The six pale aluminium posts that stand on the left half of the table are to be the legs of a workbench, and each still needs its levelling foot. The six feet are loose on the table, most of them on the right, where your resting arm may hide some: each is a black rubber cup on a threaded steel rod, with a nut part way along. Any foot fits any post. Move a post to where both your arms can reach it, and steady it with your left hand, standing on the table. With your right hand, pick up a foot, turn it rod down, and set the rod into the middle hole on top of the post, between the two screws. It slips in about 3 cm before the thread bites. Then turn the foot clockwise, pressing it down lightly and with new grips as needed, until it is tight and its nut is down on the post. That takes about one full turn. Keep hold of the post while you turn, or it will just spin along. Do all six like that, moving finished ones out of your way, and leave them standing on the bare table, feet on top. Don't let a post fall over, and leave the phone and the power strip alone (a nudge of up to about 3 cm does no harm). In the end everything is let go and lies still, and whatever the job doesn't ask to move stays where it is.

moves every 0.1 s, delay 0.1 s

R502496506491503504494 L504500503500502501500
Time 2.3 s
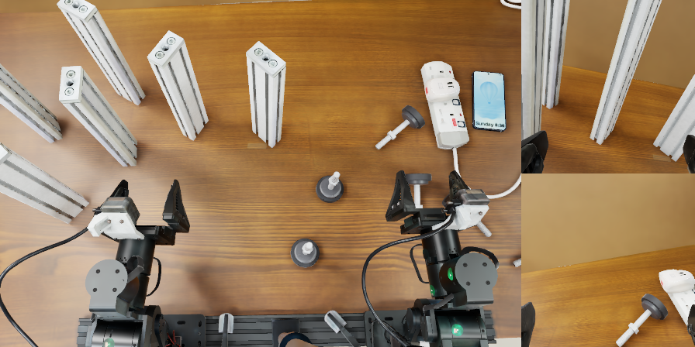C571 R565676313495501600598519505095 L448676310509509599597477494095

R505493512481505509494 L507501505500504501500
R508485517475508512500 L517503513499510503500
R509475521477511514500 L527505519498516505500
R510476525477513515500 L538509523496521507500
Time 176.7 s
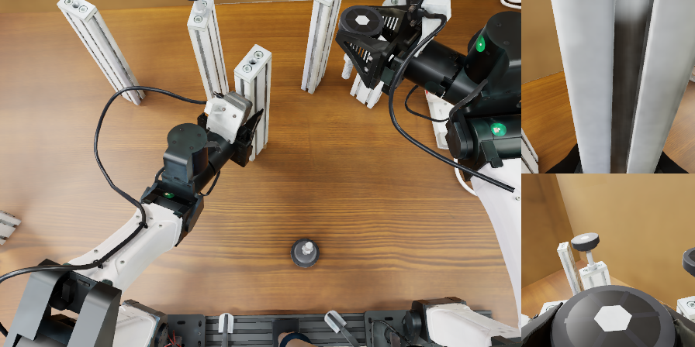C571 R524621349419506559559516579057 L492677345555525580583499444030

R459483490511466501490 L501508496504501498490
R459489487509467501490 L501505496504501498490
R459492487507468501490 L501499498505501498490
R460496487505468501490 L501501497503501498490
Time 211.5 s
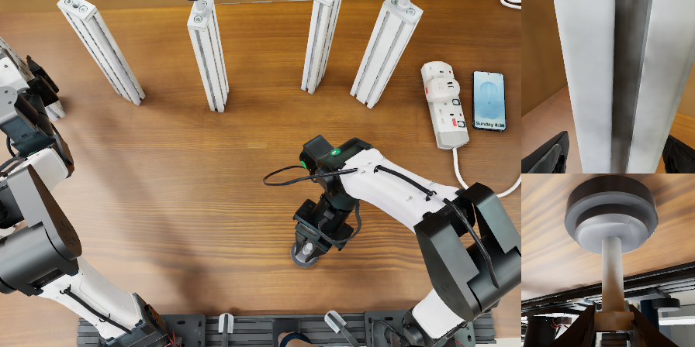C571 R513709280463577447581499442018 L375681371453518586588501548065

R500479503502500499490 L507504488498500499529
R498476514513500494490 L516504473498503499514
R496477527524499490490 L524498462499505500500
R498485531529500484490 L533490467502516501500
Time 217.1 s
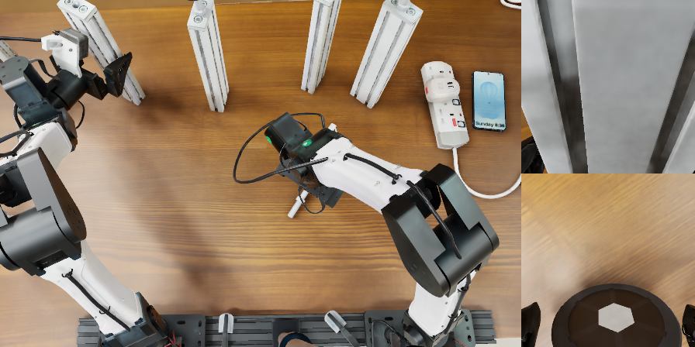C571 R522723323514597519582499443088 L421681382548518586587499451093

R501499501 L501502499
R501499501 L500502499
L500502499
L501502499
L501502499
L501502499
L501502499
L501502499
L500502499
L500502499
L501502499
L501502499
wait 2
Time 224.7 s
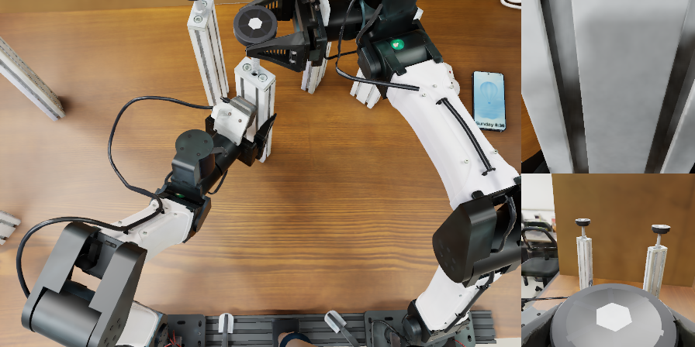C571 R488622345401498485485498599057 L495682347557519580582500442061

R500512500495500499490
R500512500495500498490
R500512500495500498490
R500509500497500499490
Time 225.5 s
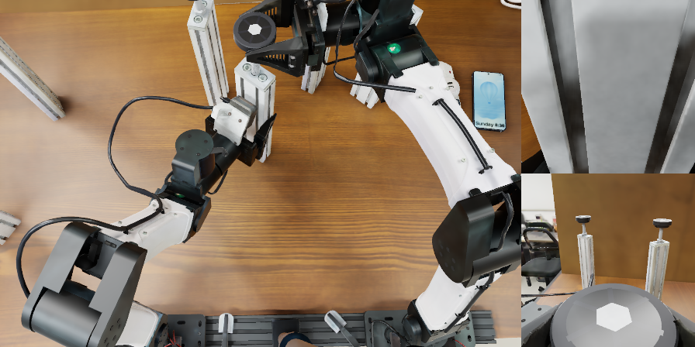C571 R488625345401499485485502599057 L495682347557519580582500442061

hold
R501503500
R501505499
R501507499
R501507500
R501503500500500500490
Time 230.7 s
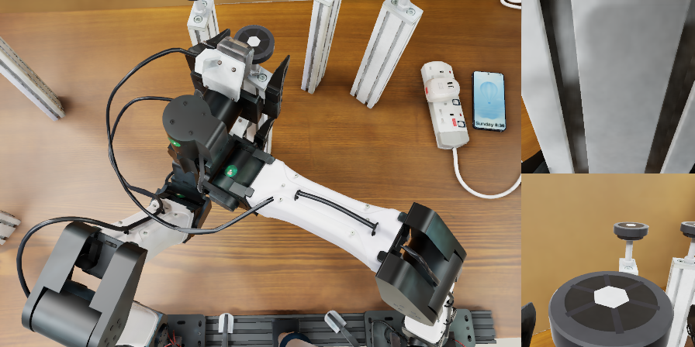C571 R495634348547499588588498453094 L495682347556519580582500443061

R484494505501472501500
R484492502501462503500
R487488498501454505500
R486486496501449507500
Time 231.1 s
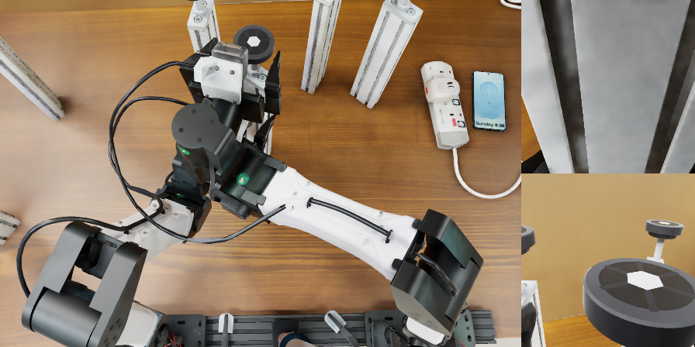C571 R490635348519500598598494481094 L495682347556519580582500443061

R487489494501447506500
R483495491500445504500
R480497487500443503500
R480497482499442503500
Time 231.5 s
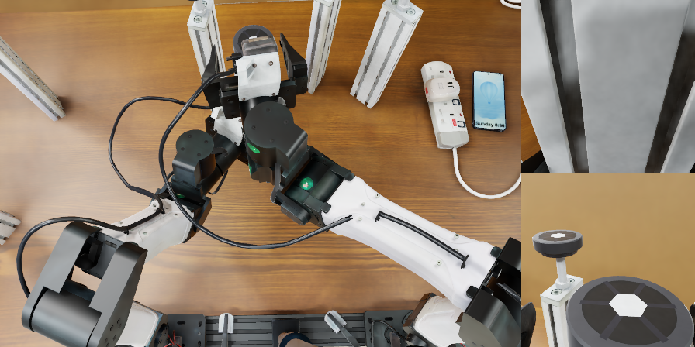C571 R491633350472500596596497528094 L495682347556519580582500443061

R482497478499442503500
R483498473499441503500
R486501470498441502500
R488502467498441501500
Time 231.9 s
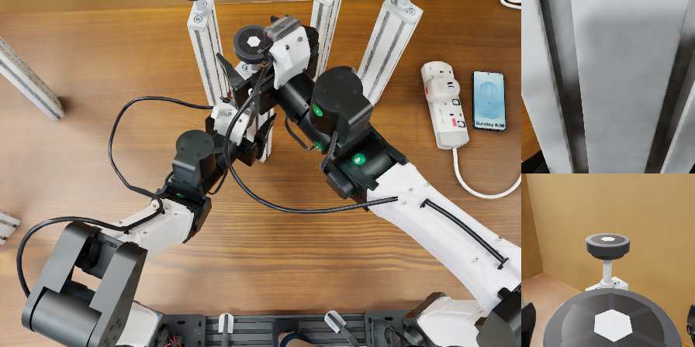C571 R490632350430500571571498570094 L495682347556519580582500443061

R490502467498442501500
R491499470498442501500
R495496472499444502500
R500494474499445502500
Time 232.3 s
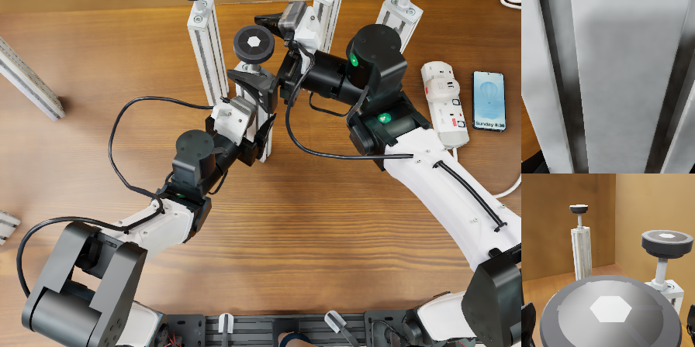C571 R487634348404500528528500596094 L495682347556519580582500443061

R503495477499451501500
R505496481499457500500
R506495483499468500500
R507495486501477501500
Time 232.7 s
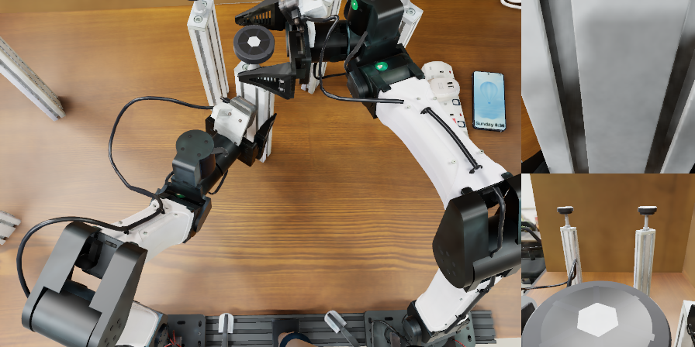C571 R485634347401500487487504599094 L495682347556519580582500443061

R508494489502485501500
R507495492502491501500
R507497495502495501500
R507498498502497501500
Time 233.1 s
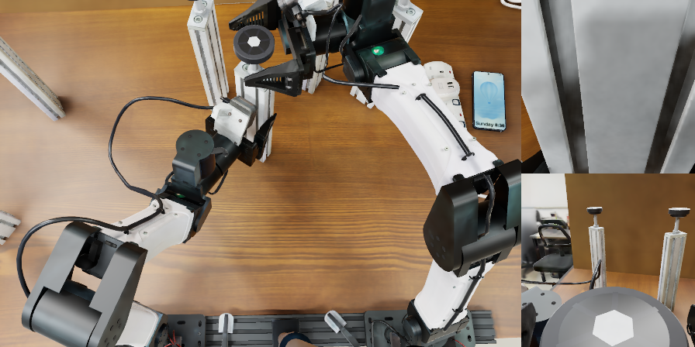C571 R486633344403499476476503597094 L495682347556519580582500443061

R506498499
R506498500
R505498500
R503499500
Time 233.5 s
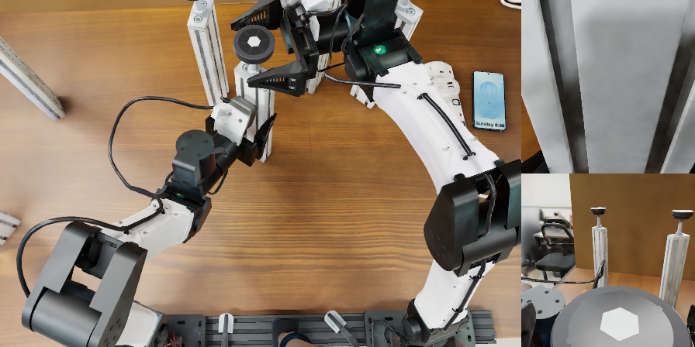C571 R487633344403499475475502597094 L495682347556519580582500443061

hold
hold
hold
hold
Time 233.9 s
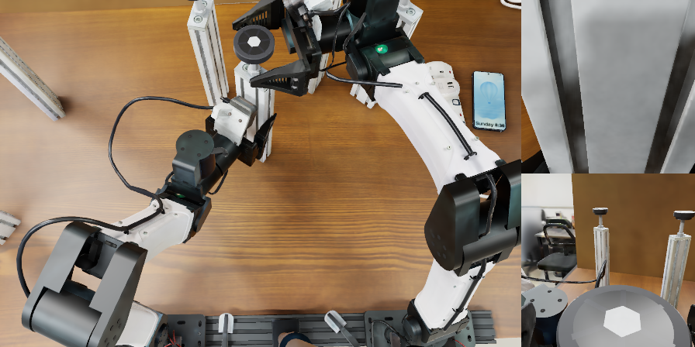C571 R487632344403499474474502597094 L495682347556519580582500442061

R500500501500500500460
R500500501500500500460
R500500500500500500472
R500501499500500500488
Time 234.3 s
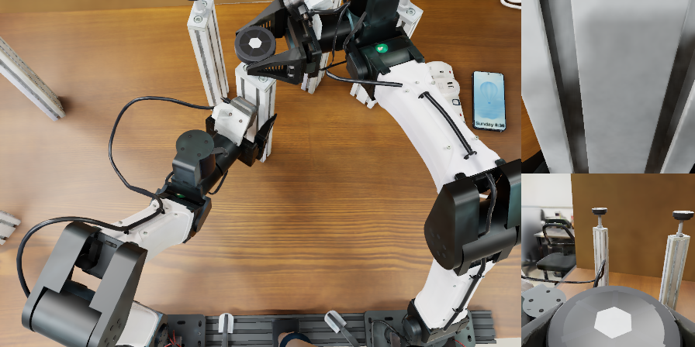C571 R487632344403499474474502597057 L495682347557519580581501442061

R500500499500500500489
R500501499499500500489
hold
R498503507499508500490
R495505514499517500490
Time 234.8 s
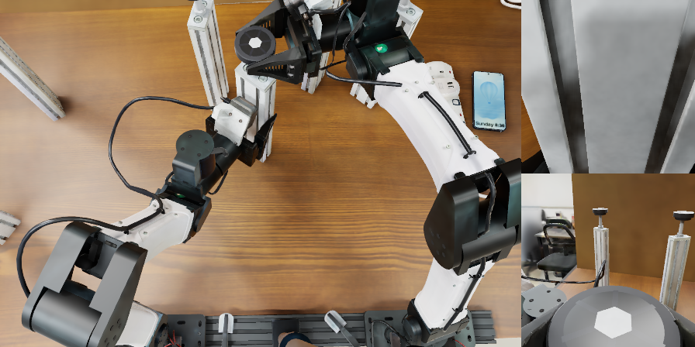C571 R487632344404498474474502596056 L495682347557519580582501442061

R497505518499529500490
R499505522499541499490
R503505525499550499490
R506505526499555499490
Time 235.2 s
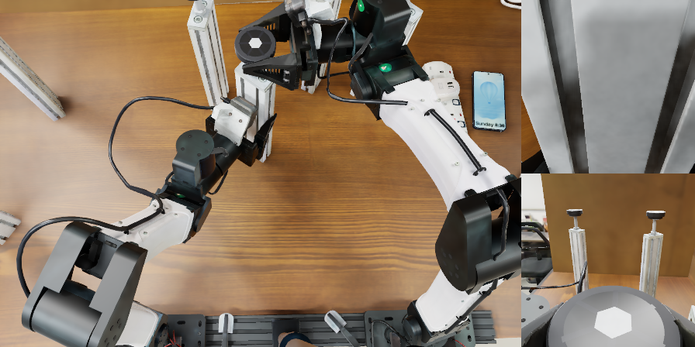C571 R487632346400499502502502600056 L495682347557519580582501442061

R511505526500557500490
R514505526500558500490
R517505524500559499490
R521505522500560499490
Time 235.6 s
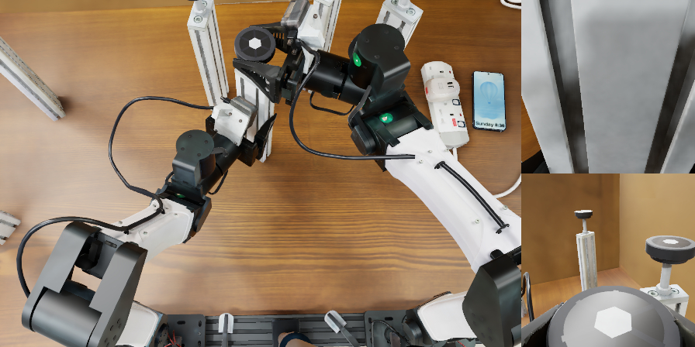C571 R488632348413499549549503587056 L495682347556519580582500443061

R524505518500560499490
R528506513500559498490
R530506509500559498490
R531506505500558498490
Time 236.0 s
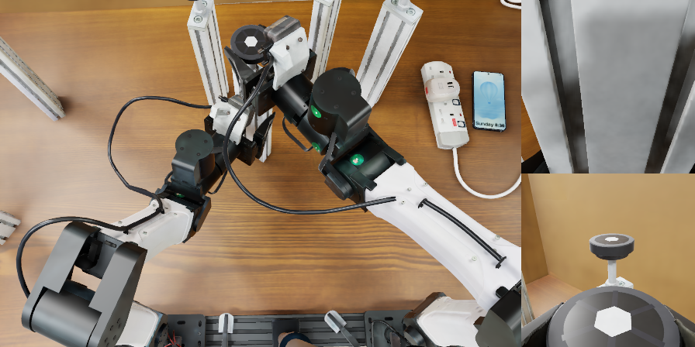C571 R490633351449499586586502551057 L495681348556519580582499443061

R529505502500557498490
R527505500499557498490
R524505498499555498490
R522504495499554498490
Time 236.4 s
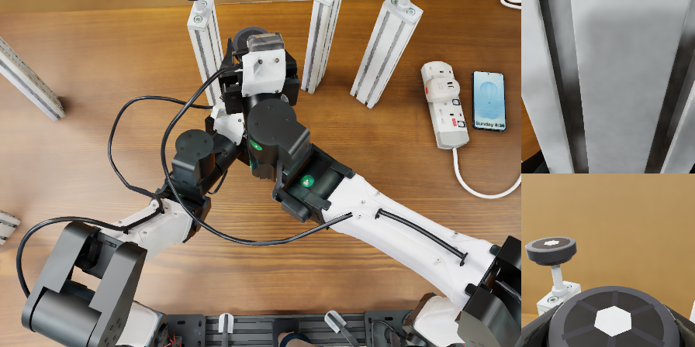C571 R492633351492499600600501508057 L495682347556519580582500443061

R518504495499547499490
R514504494499541499490
R511504495499530499490
R508504495499522499490
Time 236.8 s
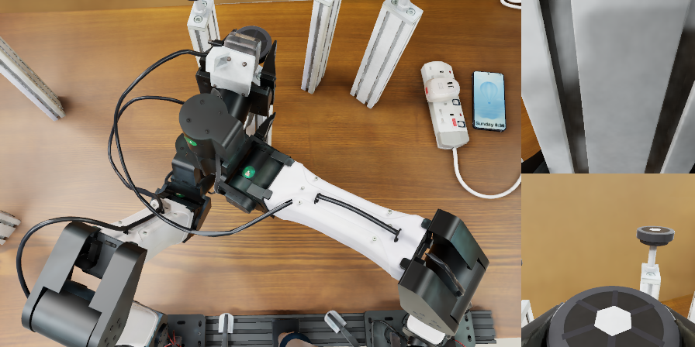C571 R494633350539499592592500461057 L495681348556519581582499443061

R506503496499513499539
R504503496499508499539
R503502497500505500522
R503498497501504501500
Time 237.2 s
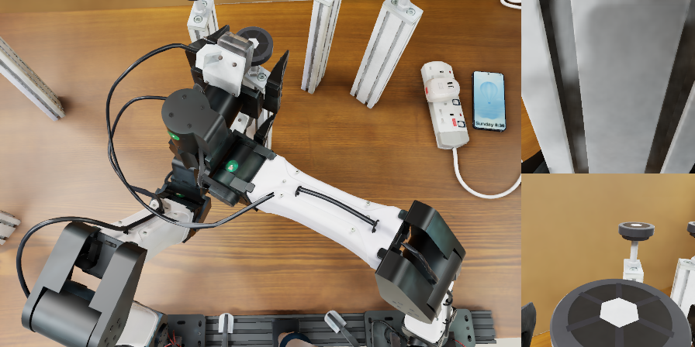C571 R495634350547499588588499453094 L495682347557519580582500442061

R502498497500503500500
R502500497499503499500
R494497499500494499500
R486493501500484501500
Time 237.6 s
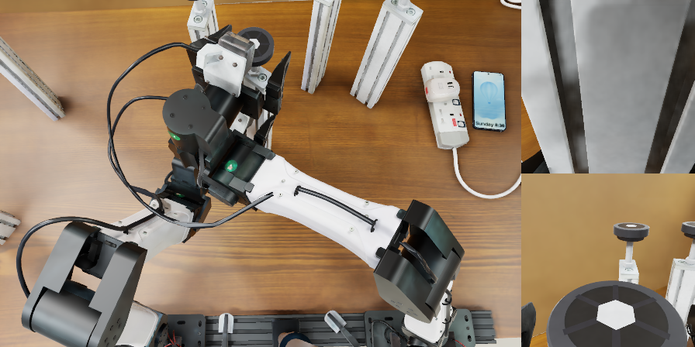C571 R496634350548499587587498452094 L495682347557519580582500442061

R482494501500472501500
R482491498502462504500
R485486494502454507500
R484485492502448507500
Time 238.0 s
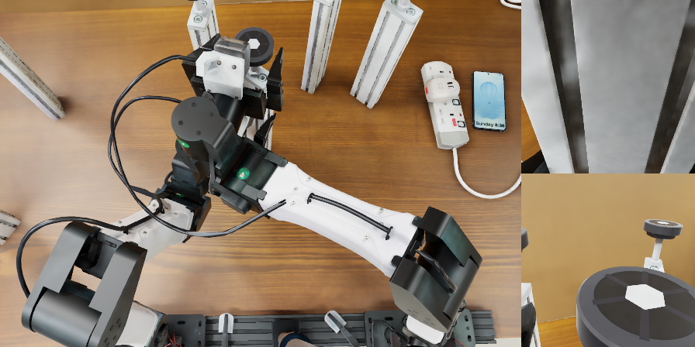C571 R491635350521500598598494479094 L495682347557519580582500442061

R484489492501446506500
R480494489501444505500
R478497484500442504500
R477498479500441504500
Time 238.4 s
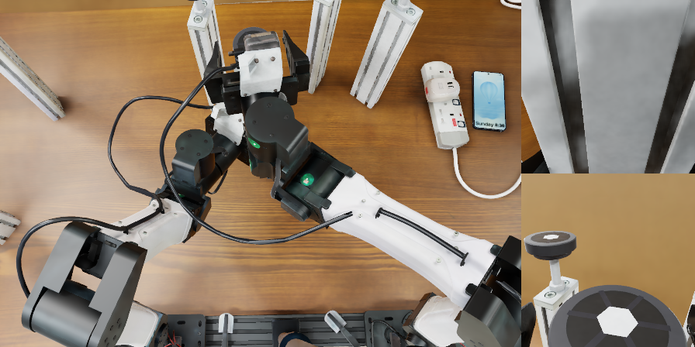C571 R492634351474501596596497526094 L495682347557519580582500442061

R479497475499441503500
R480497470499440503500
R483499467499440502500
R485501464499440502500
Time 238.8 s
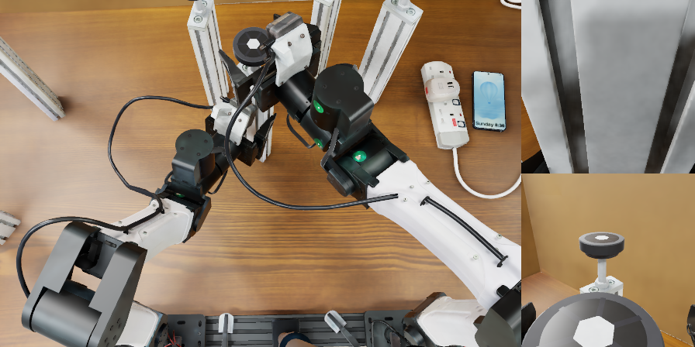C571 R491633352431500572572499569094 L495682347557519580582500442061

R487500464499441502500
R488498467499441502500
R493494469499443502500
R497492471500444502500
